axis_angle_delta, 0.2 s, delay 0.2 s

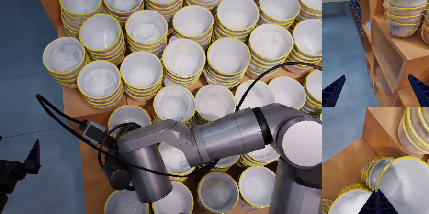R 377 38 248, 47 28 -84, 75 -63 22, 3. L 432 308 236, 91 -28 -30, -29 -96 2, 103. Camera 131 -30 1023, 38 -7 -92, -19 -98 0

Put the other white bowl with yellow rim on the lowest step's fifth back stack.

right position: -0.3 -0.8 4.4; rotation: -0.42 -0.24 0.87 0.1; gripper: 0.0
